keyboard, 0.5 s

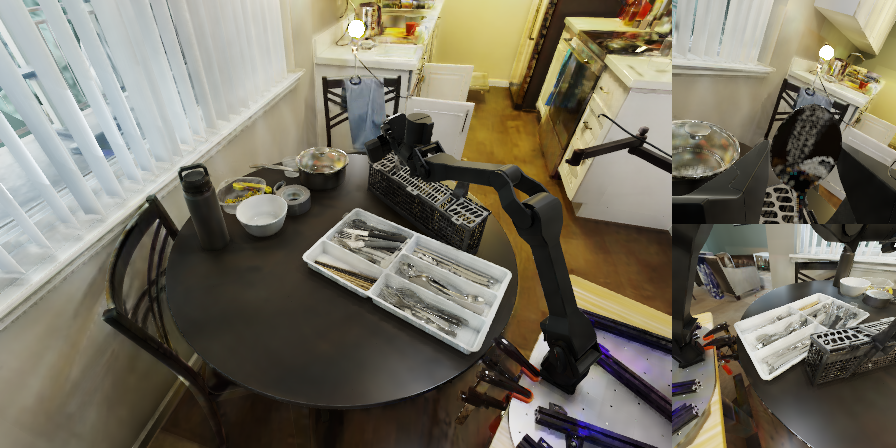R 147 427 930, -25 3 97, 92 -31 25, 35. Camera 733, -1 64 77, 100 2 0

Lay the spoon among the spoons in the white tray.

> a19 r3 s44 k15 q3 l7 x35
